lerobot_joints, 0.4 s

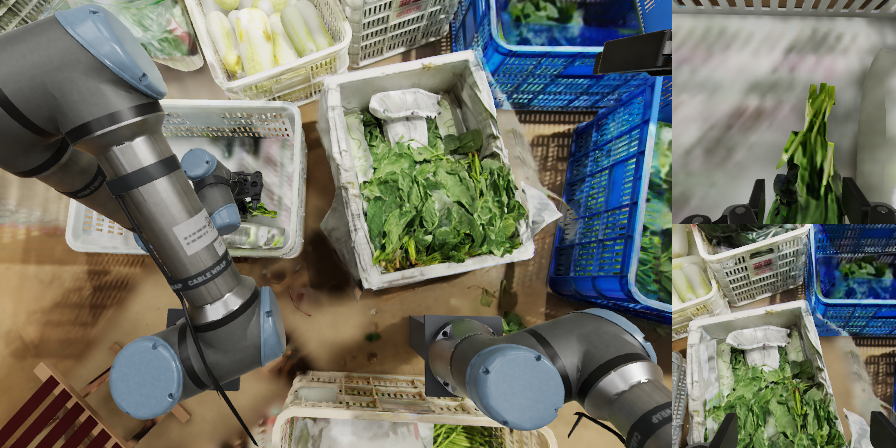R joints -72 -54 -112 -77 83 15, 382 -324 792, 47 2 -88, 2 -100 -1, 87. L joints -65 -151 -134 8 85 114, 374 271 94, -7 -12 -99, -100 0 7, 55. Camera 150 -14 1129, 16 2 -99, 2 -100 -1
{"right_j1.pos": -71.7, "right_j2.pos": -54.5, "right_j3.pos": -111.6, "right_j4.pos": -76.6, "right_j5.pos": 82.5, "right_j6.pos": 15.3, "right_grip.pos": 100, "left_j1.pos": -65.4, "left_j2.pos": -150.7, "left_j3.pos": -134.0, "left_j4.pos": 8.1, "left_j5.pos": 85.5, "left_j6.pos": 114.1, "left_grip.pos": 63}

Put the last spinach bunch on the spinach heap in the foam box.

{"right_j1.pos": -71.7, "right_j2.pos": -54.5, "right_j3.pos": -111.6, "right_j4.pos": -76.6, "right_j5.pos": 82.5, "right_j6.pos": 15.3, "right_grip.pos": 100, "left_j1.pos": -65.8, "left_j2.pos": -154.4, "left_j3.pos": -132.5, "left_j4.pos": 10.3, "left_j5.pos": 85.4, "left_j6.pos": 113.8, "left_grip.pos": 63}
